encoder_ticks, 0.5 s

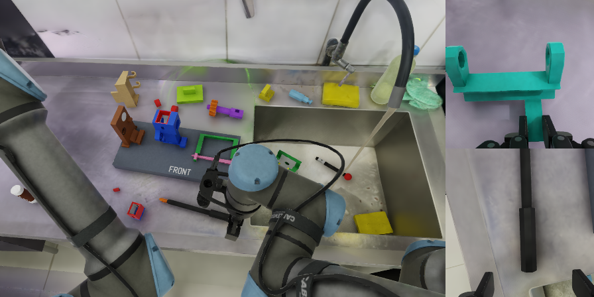R joints -22 -92 -135 -38 92 -11, 268 21 306, 2 11 -99, 98 -20 0, 80. L joints -46 -144 -55 -102 109 193, 514 735 286, -60 -9 -80, -37 92 17, 18. Camera 73 10 1020, 47 8 -88, 9 -100 -4
1796,1001,508,1616,3092,1925,80,1521,414,1421,887,3288,4248,18

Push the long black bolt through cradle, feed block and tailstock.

1796,1001,508,1616,3092,1925,80,1517,462,1370,940,3268,4255,0
